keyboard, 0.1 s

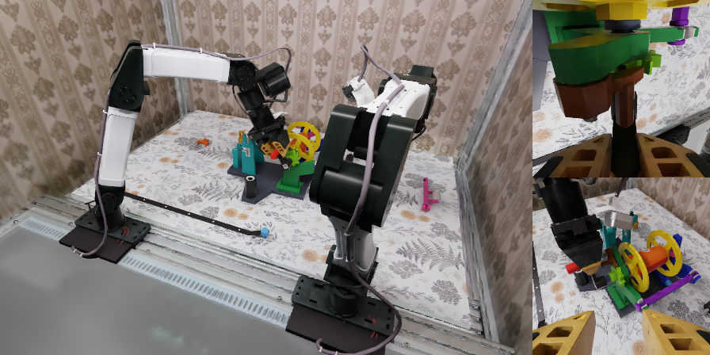R 165 326 658, -57 45 69, 77 -1 64, 32. L 35 433 723, 44 88 -18, 82 -48 -31, 16. Camera 598, 0 58 82, 100 0 0

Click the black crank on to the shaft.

L> d1 w2 x16
